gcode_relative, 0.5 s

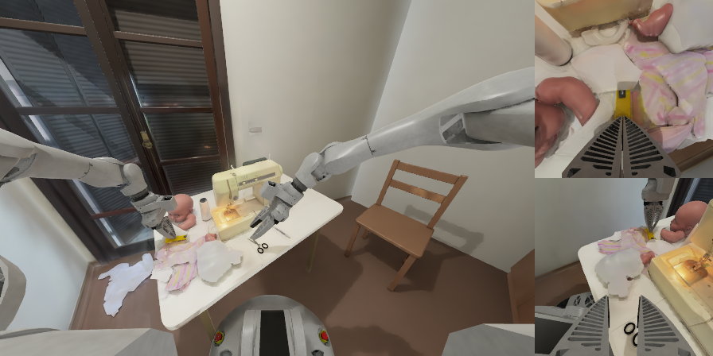R 297 71 144, -8 64 -77, 99 12 0, 50. L 372 459 28, 5 -20 -98, -98 -20 0, 0. Base. Camera -125 24 592, 89 -1 -46, -1 -100 0

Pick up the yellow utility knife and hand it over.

T1 G91 G1 X0.0 Y0.0 Z0.0 A0.0 B0.0 C0.0 S51.5
T2 G91 G1 X8.7 Y-1.1 Z-1.6 A-0.3 B0.1 C-0.1 S0.0
